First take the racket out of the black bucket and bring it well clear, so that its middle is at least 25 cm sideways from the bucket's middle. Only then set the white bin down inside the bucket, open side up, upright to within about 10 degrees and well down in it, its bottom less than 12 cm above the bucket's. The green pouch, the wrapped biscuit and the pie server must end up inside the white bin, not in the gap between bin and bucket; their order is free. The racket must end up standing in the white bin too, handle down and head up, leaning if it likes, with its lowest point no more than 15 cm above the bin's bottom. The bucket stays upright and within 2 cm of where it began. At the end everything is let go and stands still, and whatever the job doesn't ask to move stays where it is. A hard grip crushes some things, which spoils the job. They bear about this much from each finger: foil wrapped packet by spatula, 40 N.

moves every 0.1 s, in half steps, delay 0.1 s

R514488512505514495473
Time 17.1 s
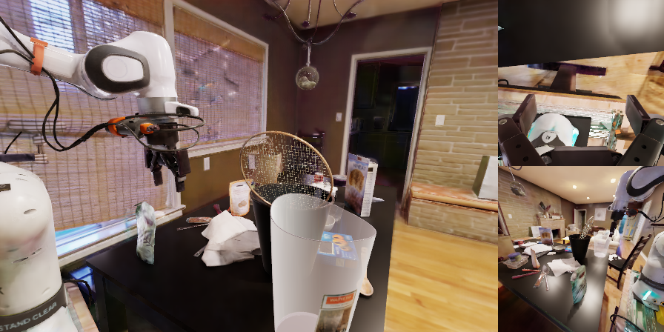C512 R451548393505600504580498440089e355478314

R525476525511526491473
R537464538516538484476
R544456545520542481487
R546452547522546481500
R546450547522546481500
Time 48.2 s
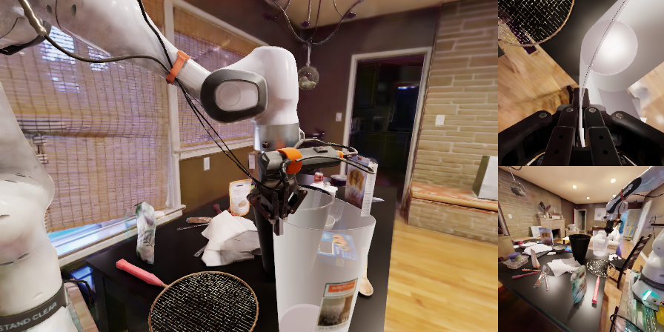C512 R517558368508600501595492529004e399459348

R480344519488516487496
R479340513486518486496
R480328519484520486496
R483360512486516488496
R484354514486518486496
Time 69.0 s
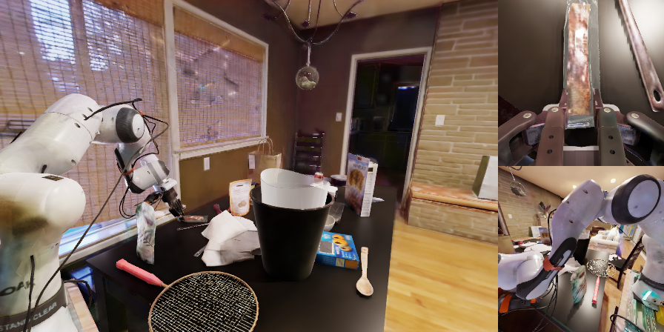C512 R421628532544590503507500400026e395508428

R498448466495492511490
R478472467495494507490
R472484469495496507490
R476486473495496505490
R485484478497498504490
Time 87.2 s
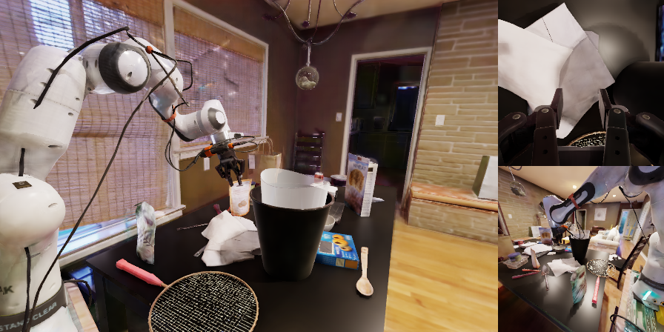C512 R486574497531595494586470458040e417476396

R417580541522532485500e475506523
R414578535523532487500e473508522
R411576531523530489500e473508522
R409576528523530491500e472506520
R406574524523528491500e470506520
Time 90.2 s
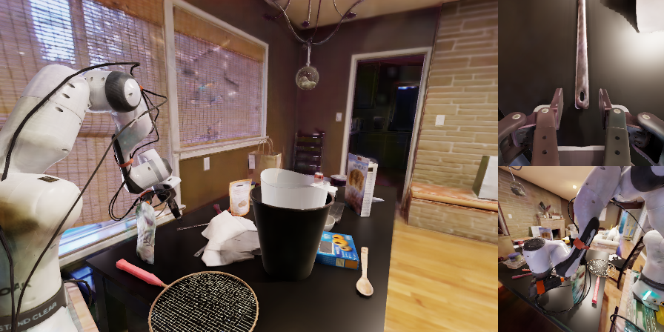C512 R422621512534593514538499408040e400486413

R502492498
hold
hold
hold
hold
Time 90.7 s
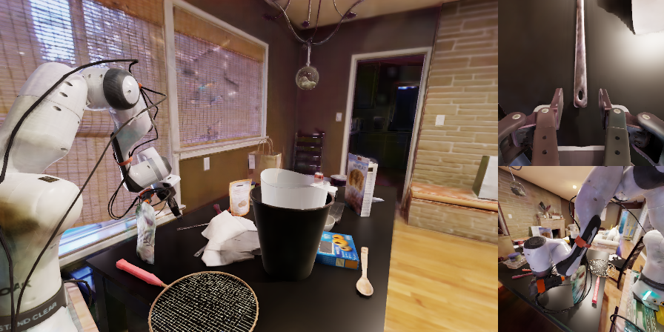C512 R422620511535593514538500408040e400485413

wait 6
R507532505
R513560508
R515578510
R514574518
R513562525
R509540527
R508526527
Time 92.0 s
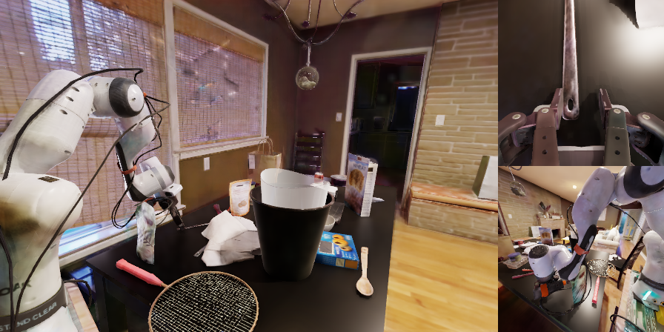C512 R424630510535593512538498407040e401490417

R503518524
R501514520
R500514518
R500514516
R500514516
R500514516
R500514512502500502460
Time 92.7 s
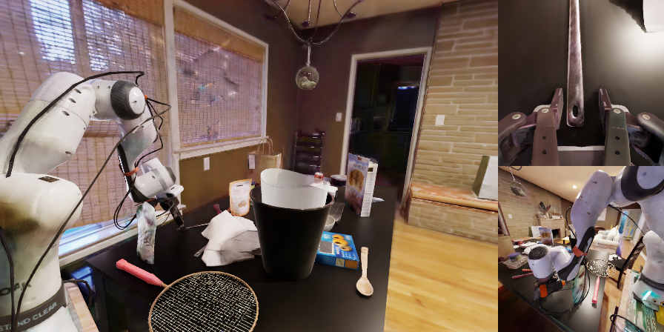C512 R425631511535593513538499407040e401492418

R499514508500500502460
R500514502500500502463
R501516496498500500473
R499510492498500502483
R499510492498500502483
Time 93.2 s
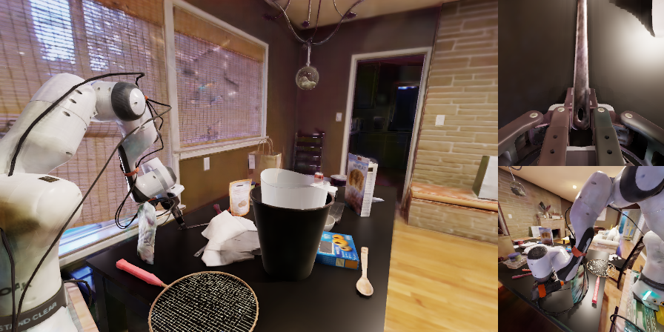C512 R425631514535592515538500408017e401492418

R499510492498500502483
R499510492
R499510492
R499510492
R499510492
R499470490493490505490
R496428488487482510490
R496428486489482509490
R500430486491488507490
R500442482492494503490
R495456476492496503490
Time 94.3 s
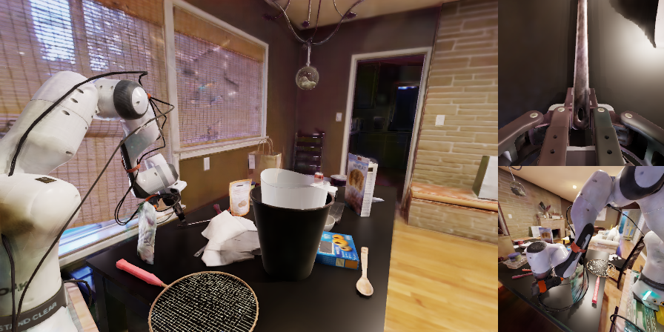C512 R426627515532594515545499410017e404491417

R491464475492498503490
R491464477494498503490
R495464478
R500468484
R502476488
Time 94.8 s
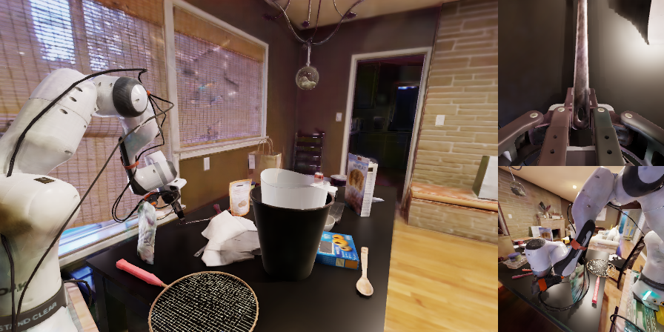C512 R425624513531594513546497411017e404489415

R501488494
hold
R499506504
R499508506
R499506508
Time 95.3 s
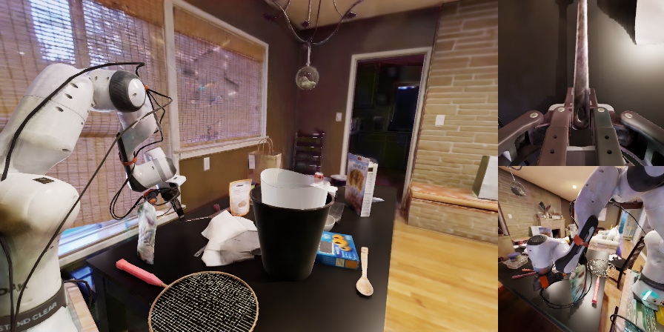C512 R425621511531594512546497411017e404486412

R499506508
R499506508
R499506508
R499506508
R499506508
R501504510
R501502510
R501502510
R501500506
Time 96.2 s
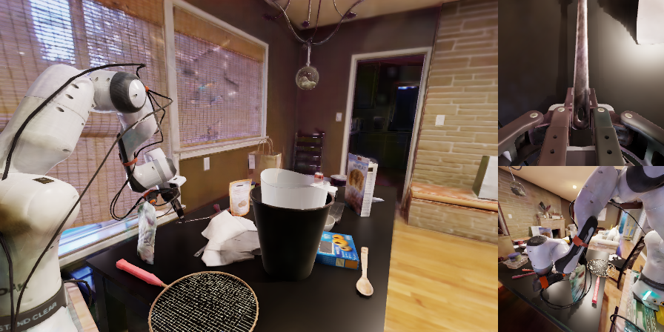C512 R425622511530594512546497411017e404486413

hold
hold
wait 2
R501476494493488505490
R502454488487474510490
R511436478482460514490
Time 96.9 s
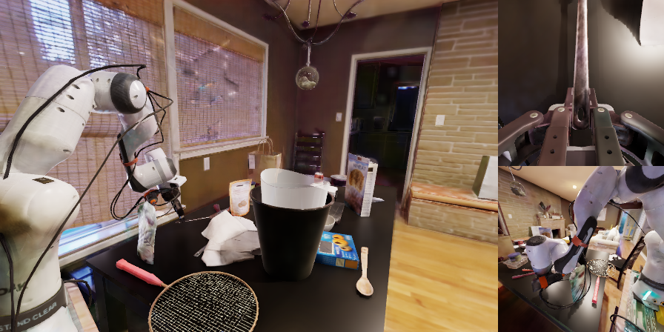C512 R424621512529595512548497412017e405486413

R524420467478454515490
R535414455477452513490
R537414445477450511490
R540416434479448511490
R543418426479446511490
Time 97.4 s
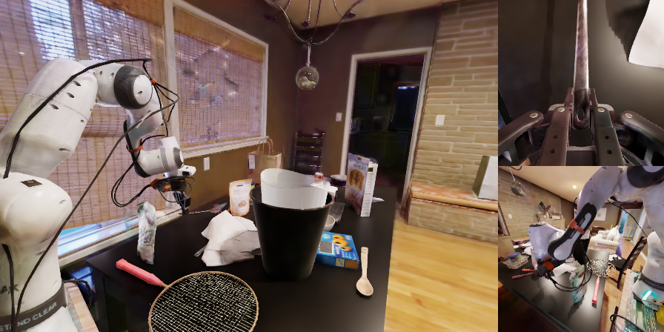C512 R429610511517598509570494429017e412482406

R552414415481444510490
R561408408483444508490
R574402398487444506490
R583396391490446503490
R588394384494450503490
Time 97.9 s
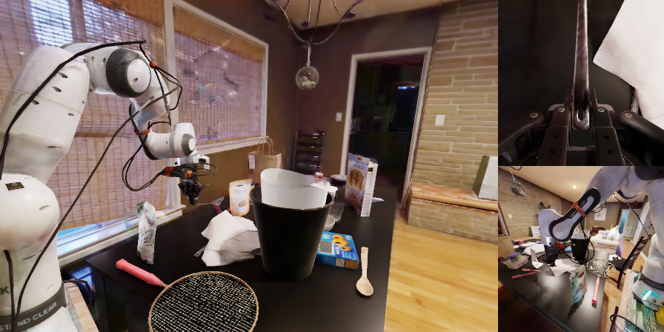C512 R441596501508600505590495456017e416475395

R590394382498452500490
R589398380500456498490
R588400382502458498490
R588404382502460498490
R588406386504462498490
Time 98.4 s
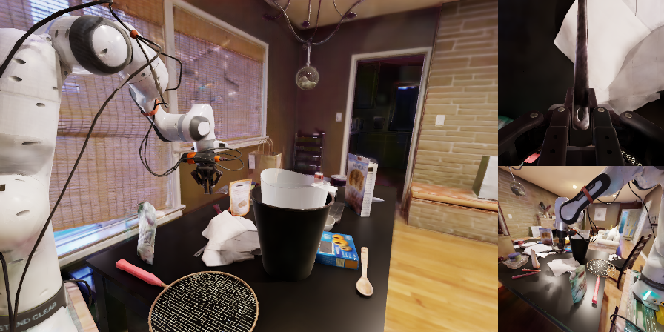C512 R461578486505600508598497482017e413466380

R590408386503464496490
R592410387503466496490
R593412389503468496490
R591414394504468498490
R559438422502476498490
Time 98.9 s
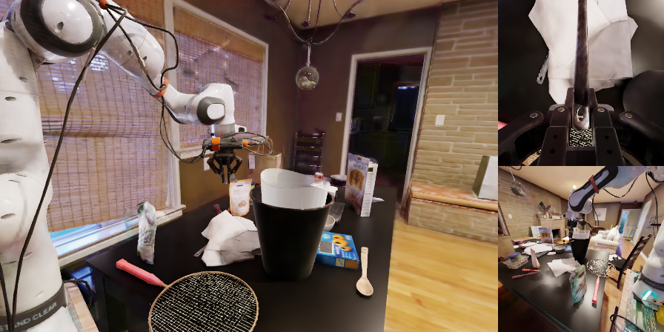C512 R481562470504599514600495502017e407462371

R528460450500486500490
R501480476500492500490
R488490487498494502490
R489492489
R489492489
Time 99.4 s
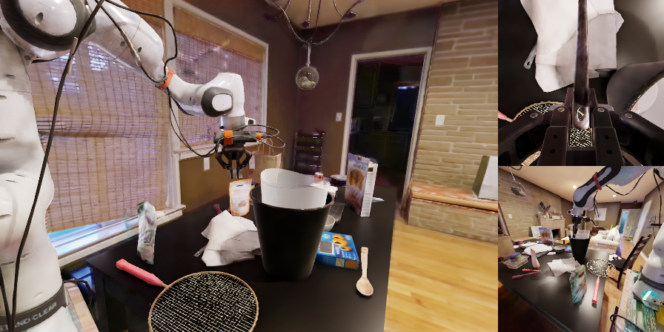C512 R488556463504599515599494509017e406461368

R491492491
R495492493
R497494494
R499498494
R499502496
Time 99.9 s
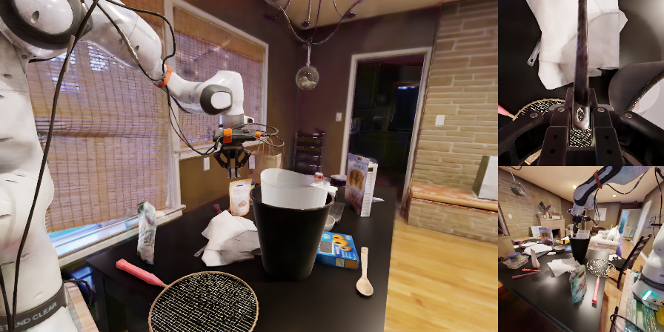C512 R486555462503599515599495510017e405461367

R501504496
R502504498
R502504498
R502504498
R502504498
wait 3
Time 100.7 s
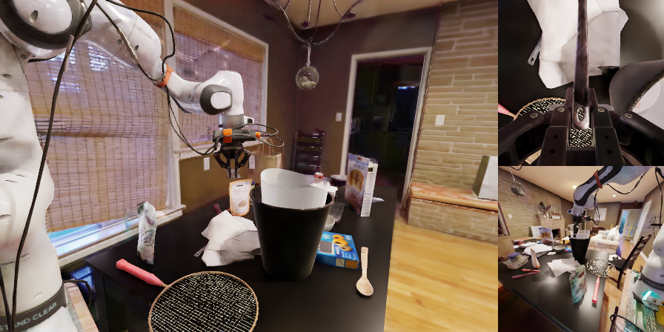C512 R486555461503599514599496510017e405461367

R523486487502494498490
R543470472504490498490
R561456458504486498490
R554456465504488499490
R556452465502488500490
R556450467502486500490
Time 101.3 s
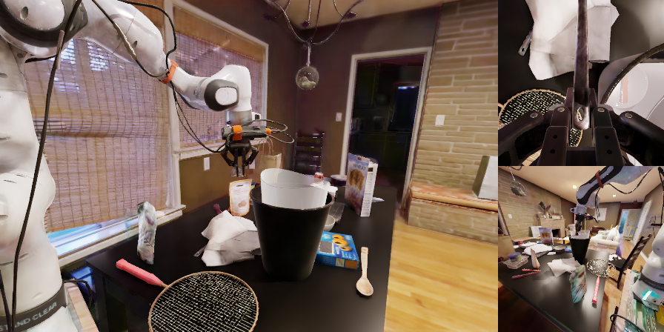C512 R494551455504599516599494516017e405461365

R562448462502484500490
R551458471502486502490
R554458469500486502490
R560458468500484502490
R570454465500482502490
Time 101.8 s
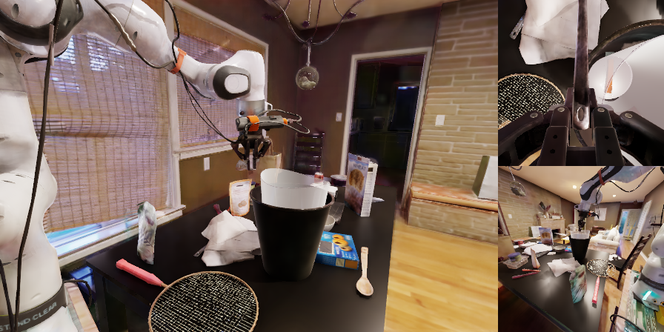C512 R503543447503598518597492524017e406461364

R561466476500486502490
R565468476498486502490
R569470475496486502490
R577464470496482502490
R570472477496486502490
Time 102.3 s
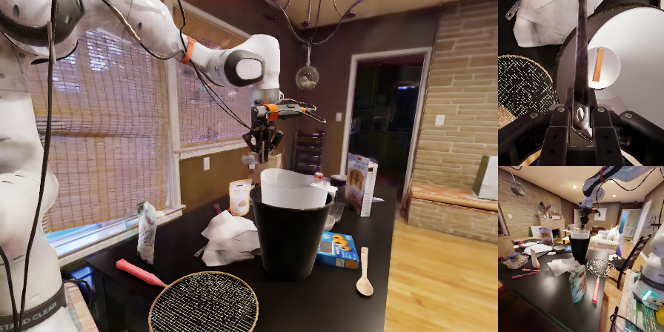C512 R513536439502598518594492533017e409461364

R575472472496486501490
R577472468494484501490
R584468463492482499490
R573474471492486499490
R578476466488486500490
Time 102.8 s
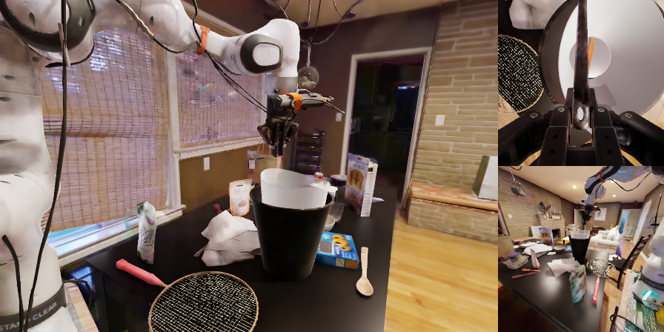C512 R524529432501598518590491542017e416463365

R584476461486484498490
R593474454484482498490
R580480462486486498490
R583482459481486496490
R587482457479482497490
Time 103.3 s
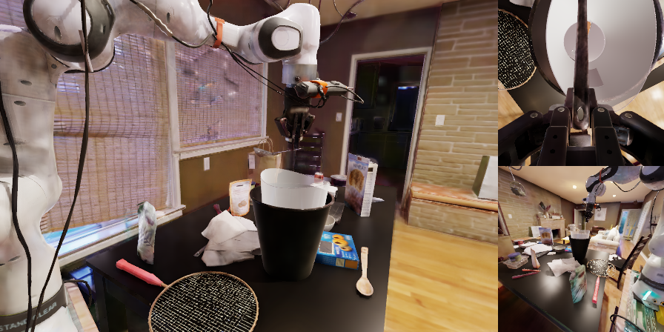C512 R534523425501599514585492551017e425467366

R594480450475480495490
R582486461479486497490
R590494460473484491490
R595500458466480488490
R574530482457484481490
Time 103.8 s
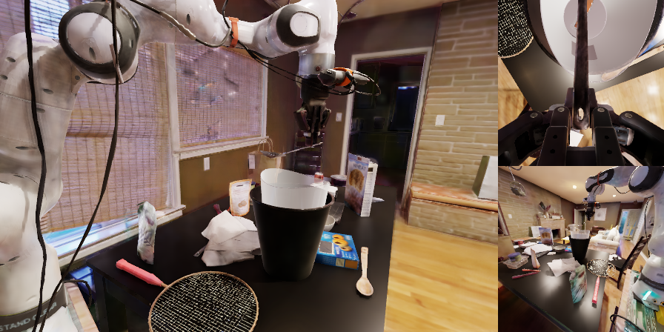C512 R546519416503600504578495562017e434472369

R550558512454492474490
R528556527465496478490
R511564539466500474490
R503568536466504470490
R503558522470506472490
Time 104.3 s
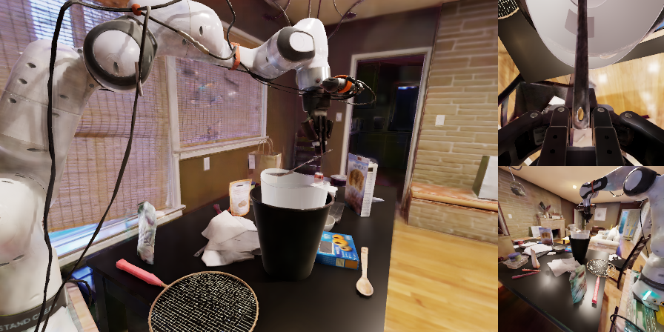C512 R552527419515598484573500569017e437476375

R495568521470506470490
R490572517472504469490
R490570513472504469490
R489578511476502471490
R491584509480502472490
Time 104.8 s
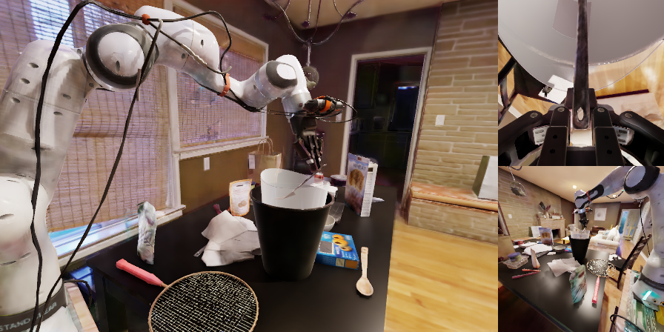C512 R551541425528591468573501568017e433475379

R495588505484500472490
R498566498489500477490
R498566500491498477490
R500570502493498477490
R501580506493496477490
